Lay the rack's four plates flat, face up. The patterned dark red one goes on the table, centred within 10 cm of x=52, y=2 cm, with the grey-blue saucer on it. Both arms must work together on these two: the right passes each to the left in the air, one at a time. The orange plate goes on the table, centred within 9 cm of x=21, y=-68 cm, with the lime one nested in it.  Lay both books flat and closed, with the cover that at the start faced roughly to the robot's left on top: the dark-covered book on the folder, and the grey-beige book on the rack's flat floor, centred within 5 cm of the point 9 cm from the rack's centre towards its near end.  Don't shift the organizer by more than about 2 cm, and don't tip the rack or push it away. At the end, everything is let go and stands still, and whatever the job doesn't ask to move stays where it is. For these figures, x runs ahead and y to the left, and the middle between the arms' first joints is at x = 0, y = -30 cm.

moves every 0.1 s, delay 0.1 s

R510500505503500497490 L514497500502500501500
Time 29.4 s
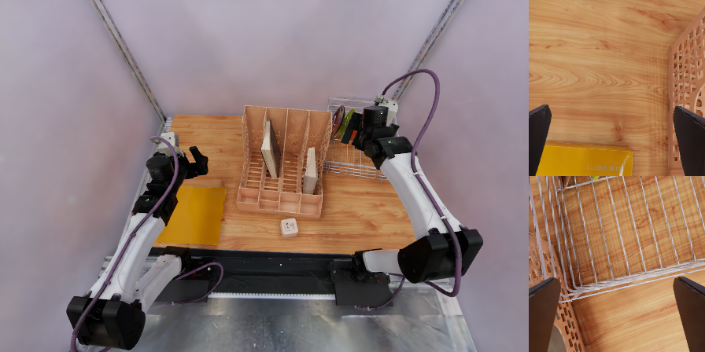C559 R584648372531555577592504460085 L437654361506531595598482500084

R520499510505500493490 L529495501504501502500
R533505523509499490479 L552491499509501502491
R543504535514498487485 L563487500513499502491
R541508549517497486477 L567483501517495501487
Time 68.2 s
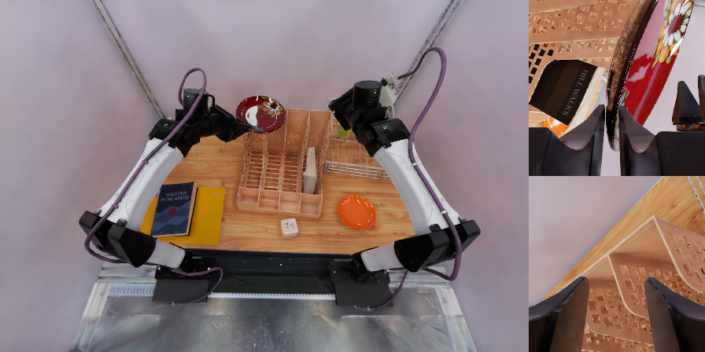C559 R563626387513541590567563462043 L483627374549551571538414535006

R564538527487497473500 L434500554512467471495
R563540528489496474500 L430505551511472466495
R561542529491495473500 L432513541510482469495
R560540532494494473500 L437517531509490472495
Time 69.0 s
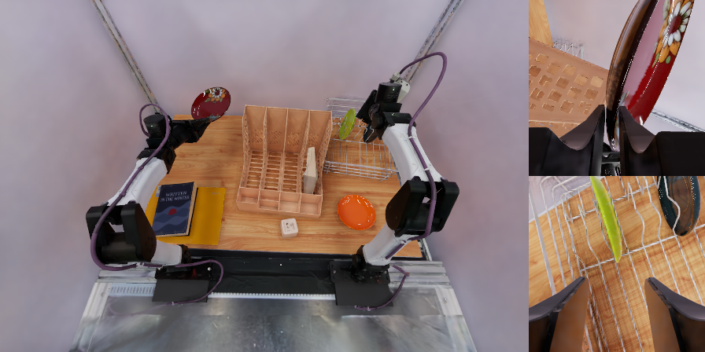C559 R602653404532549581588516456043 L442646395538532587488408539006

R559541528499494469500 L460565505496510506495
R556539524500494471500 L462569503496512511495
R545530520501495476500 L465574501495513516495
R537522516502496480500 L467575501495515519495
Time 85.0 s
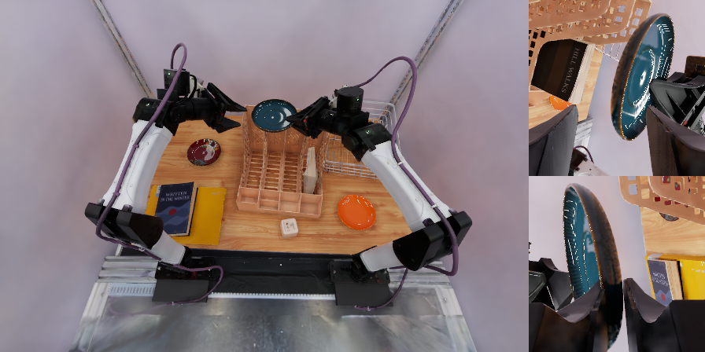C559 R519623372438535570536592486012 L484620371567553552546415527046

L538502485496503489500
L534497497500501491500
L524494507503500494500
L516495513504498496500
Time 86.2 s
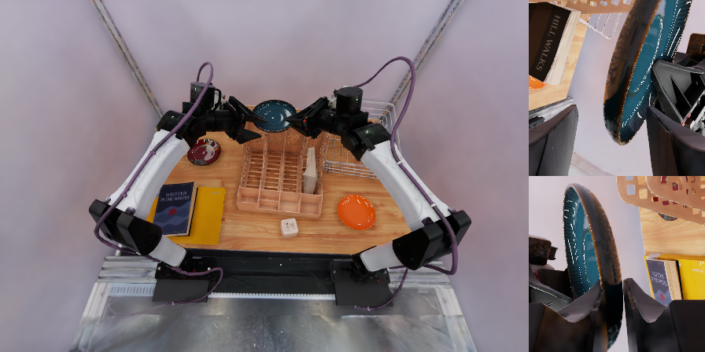C559 R519624372438536570537592486012 L497623368573549547539413530034

L500498503502500499466
R499498500 L499499500501500500490
L499499500501500500490
L499499500501500500490
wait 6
R500499500500500500532
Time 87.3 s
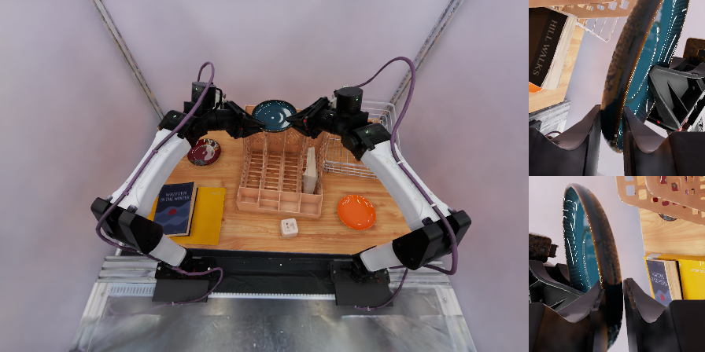C559 R519624372439536570536592485012 L498623369573548548538412530011

R500499500500500500532
R500499500500500500529
L500497498
R500503499 L500495498
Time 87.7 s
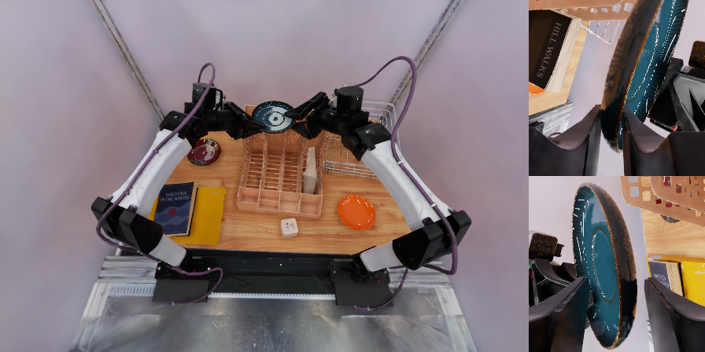C559 R519623372438534571536592487042 L497624369573549548539413530011

R500503499 L500495498
R500503499 L501496498
R501503499 L501496498
R501504499 L501496498
R510499495 L500496499
R520494491 L500496499
R533486485 L500496499
R543477479 L501496498
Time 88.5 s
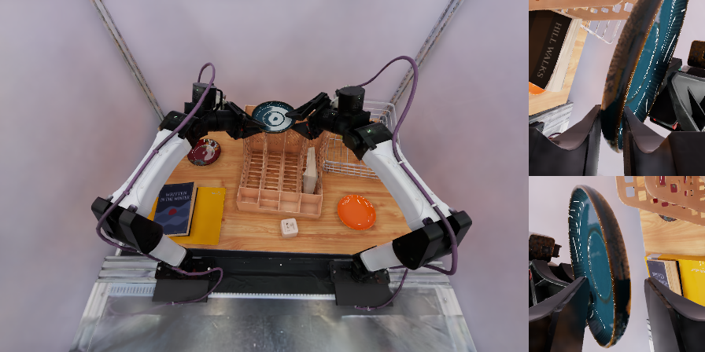C559 R523623372440537571536592483042 L497624369573549548539413530011

R548477485505502491500 L489497505501499498490
R549485494509505482500 L477499511501497496490
R549503509509508472500 L455503520501494493490
R551521521507510465500 L437507527502490491490
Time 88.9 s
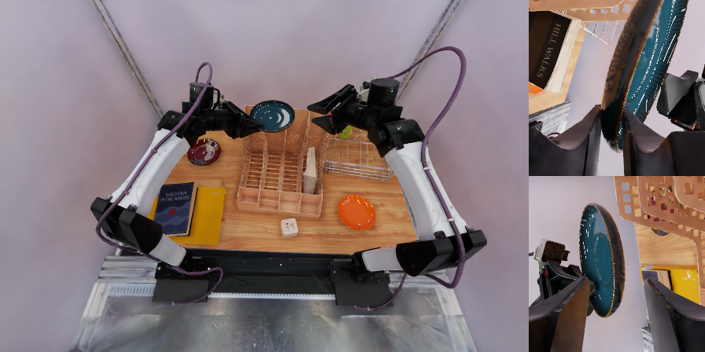C559 R538615371447535577543590488042 L492625371572548550536412532011

R561532531504512461500 L427508525503489490490
R569540539502514459500 L426506521506490489490
R575546542500513460500 L429507512507492490490
R576547540499511463500 L431510507508493491490
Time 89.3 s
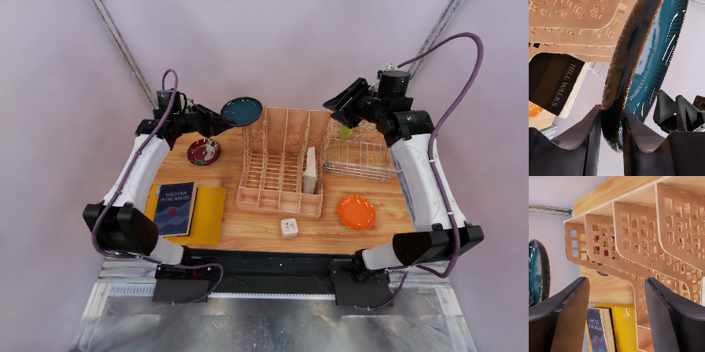C559 R555622381470545584568572486042 L466631380566543561523410538011

R573544540500509466500 L434520504506493494490
R571542541501507469500 L437528503506493497490
R566543545503506469500 L445541506504493501490
R562545548504505469500 L451551510502493504490
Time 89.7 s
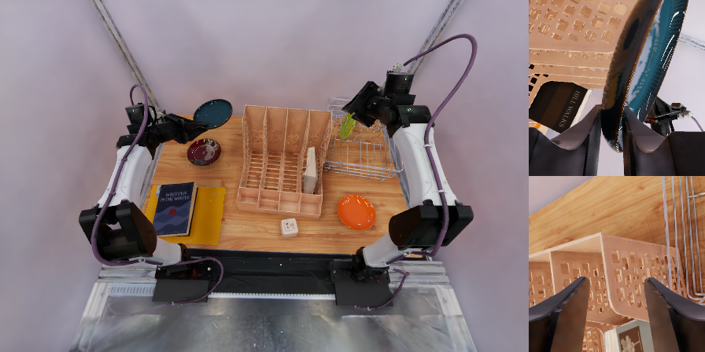C559 R576634392491552585584550478042 L444640382559539570513409540011

R555553550504506467500 L460561516500493507490
R551560551504507464500 L464572523497493509490
R540561548505509461500 L468583526494492510490
R531557545506511458500 L468587528493490512490
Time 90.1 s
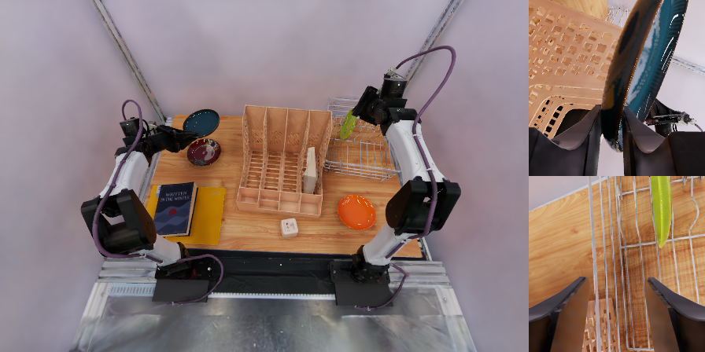C559 R591651406511551586594524474042 L433657387553544573515411543011

R516546537507513458500 L469587527494489513490
R506536530507514459500 L469587526495488514490
R504526520507514465500 L472584523496489513490
R507520513506514471500 L474581520497490513490
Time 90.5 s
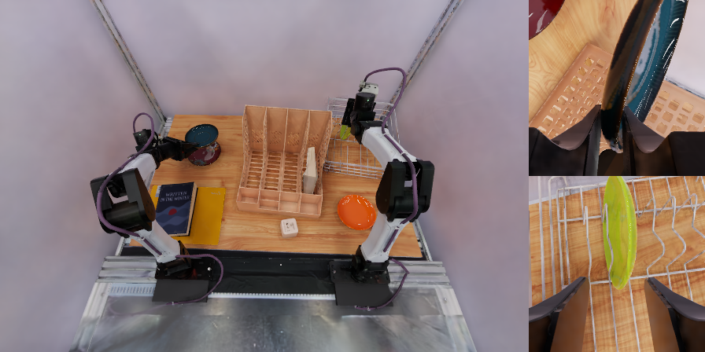C559 R591666417533540586594490468042 L427682393542555573519417552011

R511511505505512480500 L480566515498492511490
R513505500503509487500 L485553511500493509490
R510503497502507493500 L490532506501495507490
R506504496501505495500 L492518504502497505490
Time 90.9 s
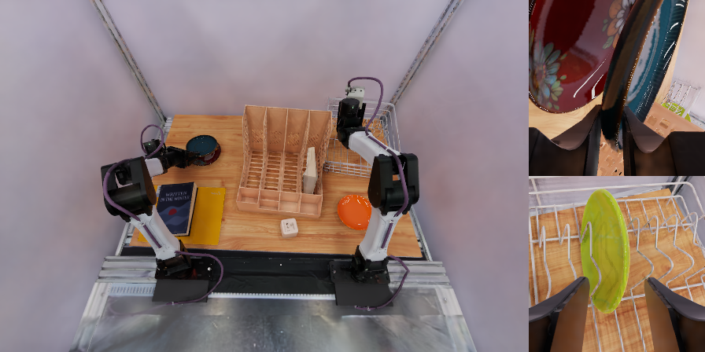C559 R593667419544530585590479461042 L422698397533560573521420556011

R504508495499503497500 L495511502501498504490
R502510495498503497500 L496511501
R501511495498502498500 L497512499
R500508497 L498512499
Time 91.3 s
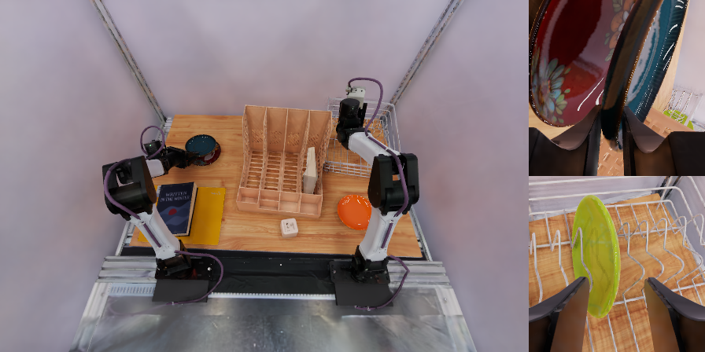C559 R594667418547529583588477458042 L421698398531559575522419554011

R499506498 L498512498
R499503500 L499511497
R499502500 L500507497
L501502499
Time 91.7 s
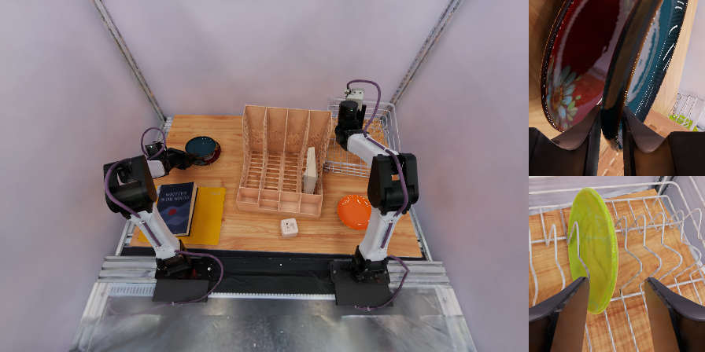C559 R594668418548529583587476458042 L420701397529560574523420556011

hold
L501498501
L501498501
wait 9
R504506504495500502500 L503504500501502499490
R507512509491501504500 L506509500502503499490
R514521517485502508500 L507514501502503499490
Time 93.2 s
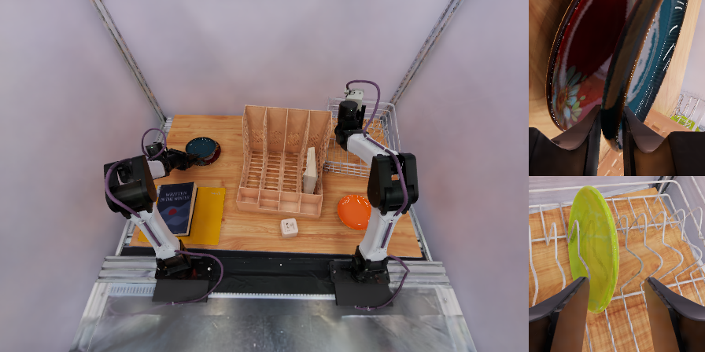C559 R593670418548532582588475459042 L421702397529560575523420555011

R520526522482503511500 L508517499502504499490
R523527520484503510500 L507517497501503498490
R523530513487502508500 L506515496501503498490
R514526505491501505500 L504512497501503498490
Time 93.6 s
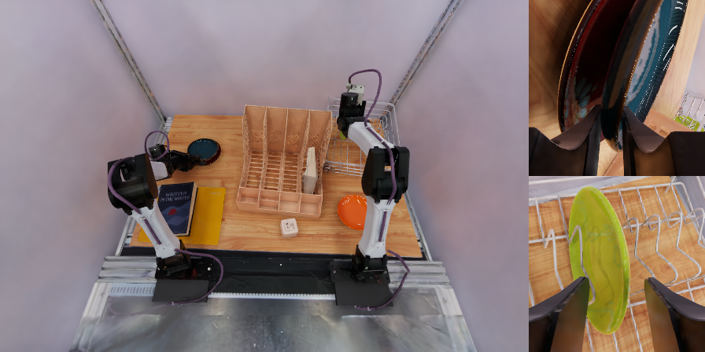C559 R600678427548545576588476459042 L422706398530560575524420555011

R509516504495500504500 L504511497501503499490
R505505507499499503493 L504509496
R506497510502499502493 L504509495
R506493508503500502494 L504508494
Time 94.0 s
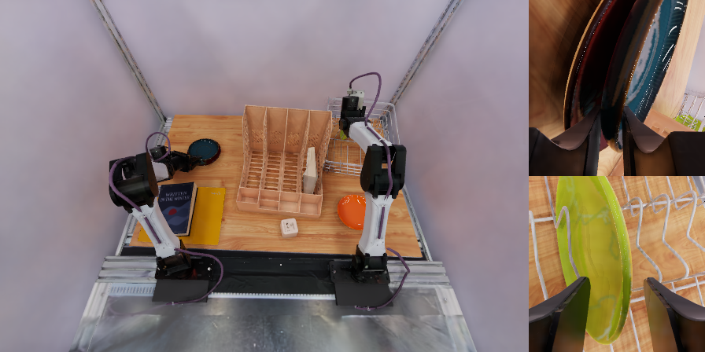C559 R600685427546551573589475461036 L422707399531558576524418553011

R505491507503500502500 L503508494
R505490506503500501500 L504506495499501498522
R505488506503500501500 L505503496499501498522
R505488505503501501500 L505501497495501499520
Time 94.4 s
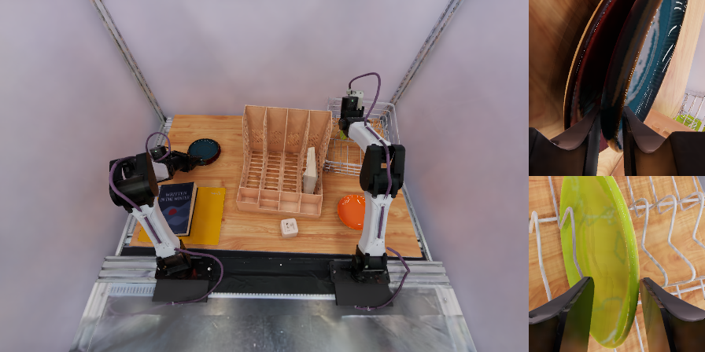C559 R600686427546551573589475462036 L422706399531556576525417551029

R505489505503501501500 L504501496491501501500
R505490504502501501465 L502502494482500504500
R504495502501500501465 L500501492476500507500
R502500500500500501477 L496496485477499508500
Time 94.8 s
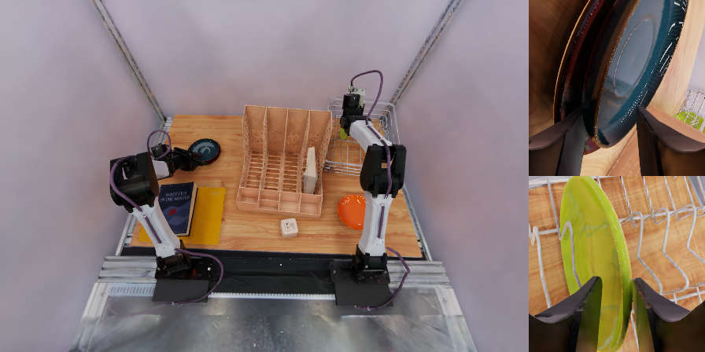C559 R602682429546549574589476460006 L424707400532563571527423557031

R498502499500499501495 L492492476480498507500
R498501499500500500494 L489481467485498505500
R498501499500500500494 L487468466490498503500
R498501499 L488448465494498503510
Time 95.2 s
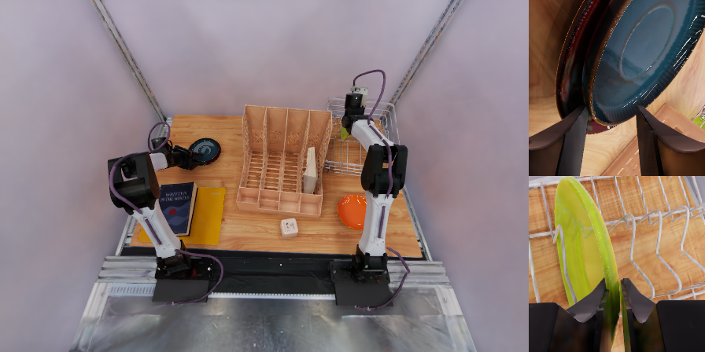C559 R603683429546550574589477460007 L424703395530573562531431566031

R498501499 L487436462494498502510
L491439457493498501521
L495446454493499500514
L498464457492499499516
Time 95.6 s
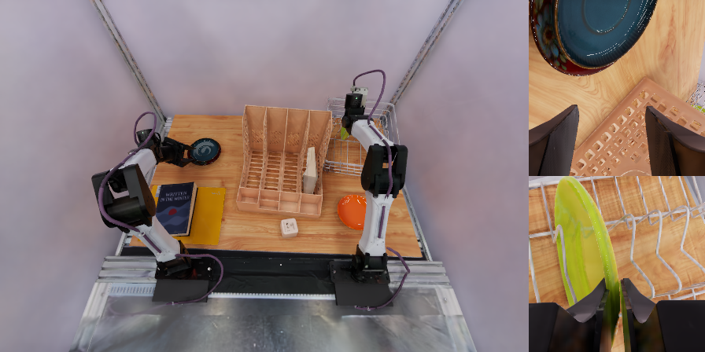C559 R603683429546550574589477460007 L420682388527571565532430564053

L499478461491499498507
R498495499500500498494 L500491471491499498505
R498489499499500497494 L500497479492499498500
R500480499500500496494 L499499484493499499500
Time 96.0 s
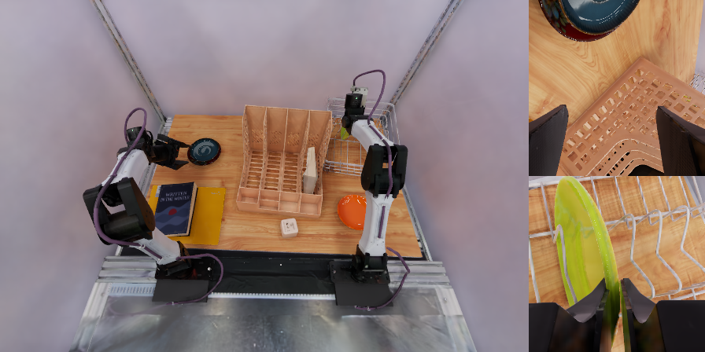C559 R603683429546550574589477460007 L421677382527574562532432566060

R502471498501500496494 L498498487495499499500
R504462497502501496494 L498497489496499499500
R506453497503501496494 L497496490497499500500
R508442496505501496494 L497496491497499500500
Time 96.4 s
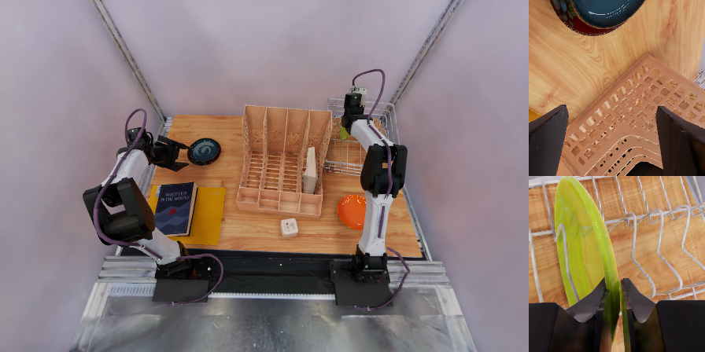C559 R602682428546551573589476461007 L421678380527575560531434568060

R510431496507501496494 L498496494
R512417496510501495494 L499498496
R514405497512502495494 L500501498
R515409497513502495494 L500503499
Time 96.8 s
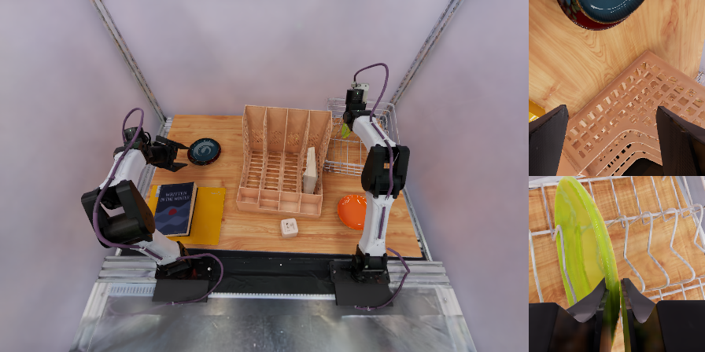C559 R603674428547550573589475461007 L420676379527576559531435569060

R514417496512502496494 L500502500
R512438494509502497494
R510453494506501497494
R509461495505501497494
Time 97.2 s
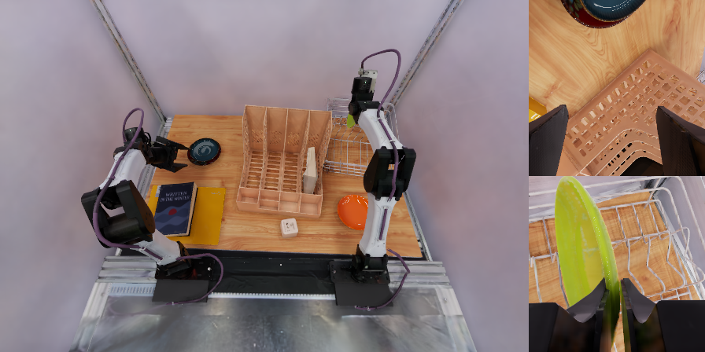C559 R604662428548545576588477459007 L420676378527576559531435569060

R509463495505501497494
R509461496506501497494
R509461497507501497494
R508462498507501497494
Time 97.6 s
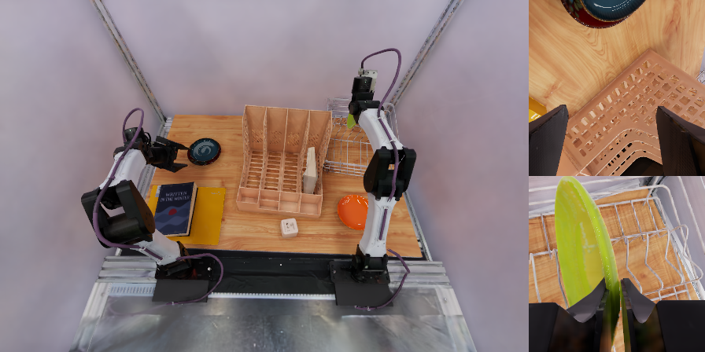C559 R604661428548545575588476459007 L420676378527576559531435569060

R506468498506501498494
R506480499504501498494
R504497499
R502510500
